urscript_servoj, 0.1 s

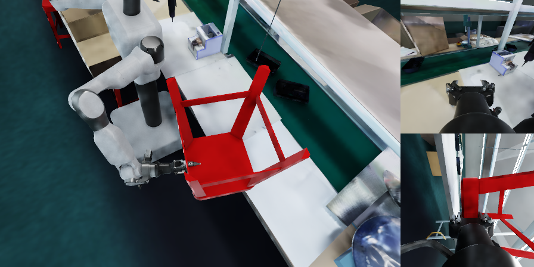R joints -152 69 67 85 -40 28 68, -16 -665 100, 91 -40 2, -2 2 100, 50. L joints 136 -50 -110 -123 -56 32 48, 297 441 167, 75 -32 -58, -39 -92 1, 88. Camera -235 -961 1102, 27 38 -88, 87 -48 6
servoj([-2.6547, 1.2053, 1.1701, 1.4805, -0.6906, 0.4952, 1.1905]) # right
rq_move(110) # right
servoj([2.3801, -0.8772, -1.9245, -2.1476, -0.9831, 0.5563, 0.8447]) # left
rq_move(0) # left

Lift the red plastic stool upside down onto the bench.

servoj([-2.6568, 1.2015, 1.1676, 1.5238, -0.7076, 0.4831, 1.1796]) # right
rq_move(227) # right
